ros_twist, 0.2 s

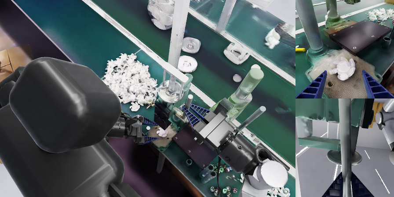R 349 -113 420, 3 100 -4, -99 2 -13, 14. L 326 -22 58, 71 -65 -28, -67 -74 -1, 63. Camera 46 -258 1062, 32 34 -88, 72 -69 0

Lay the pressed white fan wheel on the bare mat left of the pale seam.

right_twist: {linear: {x: 0.002, y: 0.000, z: 0.000}, angular: {x: 0.00, y: 0.00, z: 0.00}}
right_gripper: {position: 0.000}
left_twist: {linear: {x: 0.031, y: -0.025, z: -0.040}, angular: {x: 0.00, y: 0.00, z: 0.00}}
left_gripper: {position: 0.064}
